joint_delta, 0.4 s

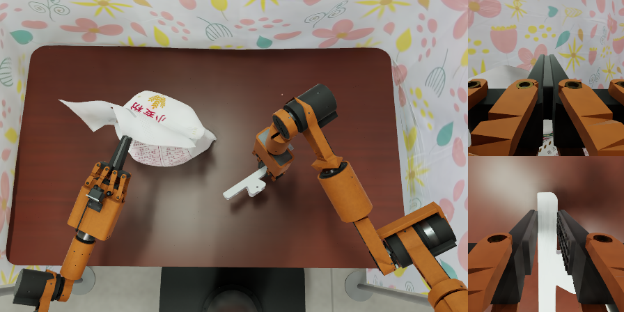R joints 134 -98 -121 -71 19 113 88, 390 -71 77, -2 2 -100, -80 -60 0, 18. L joints -52 -98 94 -113 -135 41 145, 391 220 275, 87 -39 32, -39 -92 -4, 0. Camera 180 2 1048, 24 1 -97, 2 -100 0

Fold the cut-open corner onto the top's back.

R500496518505505509550495 L477543503518496476489500
